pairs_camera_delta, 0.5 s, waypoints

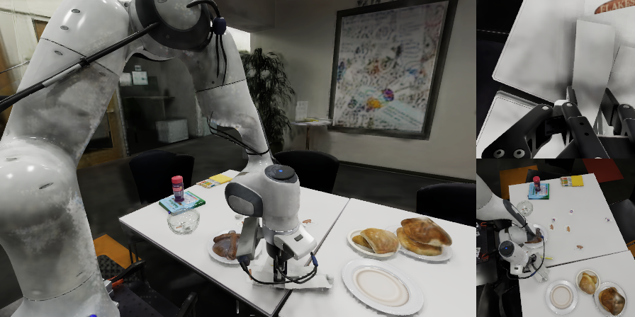R 117 339 653, 7 91 42, 21 -42 88, 32. Camera 534, -3 -96 -29

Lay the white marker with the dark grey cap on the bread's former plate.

position x=-5 y=-4 z=-2 rotation rx=+0.0 ry=-0.2 rz=+0.3 grip=-2
